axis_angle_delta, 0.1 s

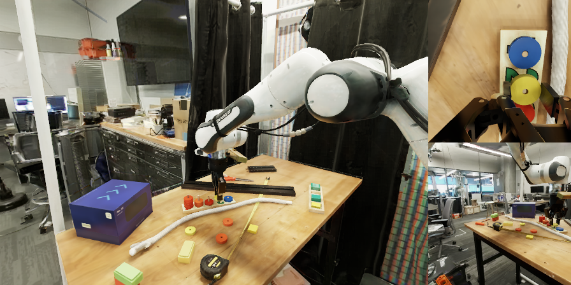R 690 -67 42, -2 0 -100, -88 48 1, 35. Camera 125 469 470, 71 -66 -25, -68 -73 -3

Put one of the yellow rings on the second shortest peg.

position: 0.1 -0.1 -1.2; rotation: -0.15 -0.99 -0.07 0.5; gripper: 2.1
